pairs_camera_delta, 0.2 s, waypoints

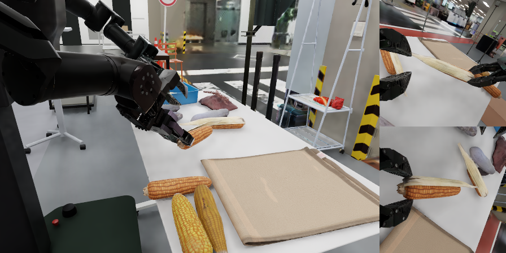R -19 53 791, 43 48 77, 80 19 -57, 43. L -26 -103 998, 60 67 -43, -63 73 26, 33. Camera 426, 0 -92 -40

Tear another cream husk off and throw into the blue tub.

R: position x=+53 y=-15 z=-13 rotation rx=+5.0 ry=-34.1 rz=-4.6 grip=-10 | L: position x=+0 y=+0 z=+0 rotation rx=+0.0 ry=-0.1 rz=+0.0 grip=-1
